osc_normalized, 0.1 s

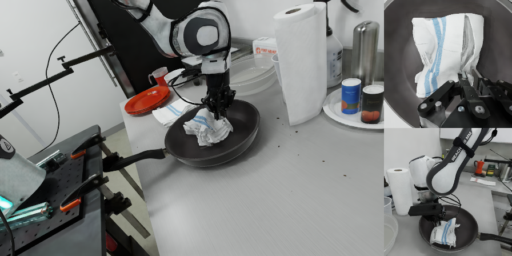R 573 57 42, -25 -4 -97, 95 17 -26, 14. Camera 347 -533 429, 17 84 -52, 86 -38 -34

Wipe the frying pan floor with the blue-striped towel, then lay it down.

[0.003, 0.068, -0.001, 0.000, 0.000, 0.000, 0.99]
